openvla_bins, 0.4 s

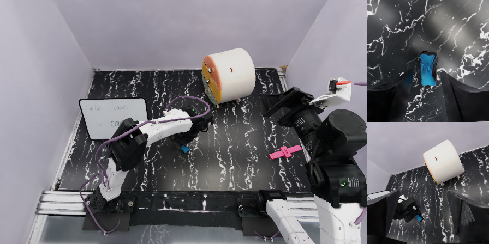R 262 -64 547, -12 -80 58, 89 17 42, 87. L -12 89 889, -34 19 92, 76 -52 39, 53. Camera 865, -2 -50 -87

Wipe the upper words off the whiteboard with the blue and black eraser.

128 128 128 128 128 128 255 130 134 125 132 126 126 157
